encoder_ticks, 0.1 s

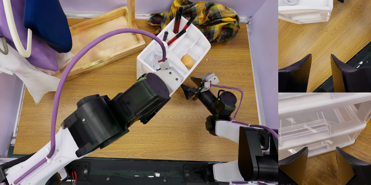R joints -3 103 25 65 -37 -8, 393 -224 59, 81 56 -18, 57 -82 -1, 54. L joints -56 106 131 -76 -7 -9, 249 -29 308, 45 -44 -78, -70 -71 -1, 38. Camera 146 -4 826, 24 0 -97, 2 -100 1
2017,3222,2332,2791,1630,1960,54,1412,3258,3541,1182,1966,1951,38

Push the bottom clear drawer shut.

1934,3169,2283,2737,1533,1927,54,1412,3258,3541,1182,1966,1951,38
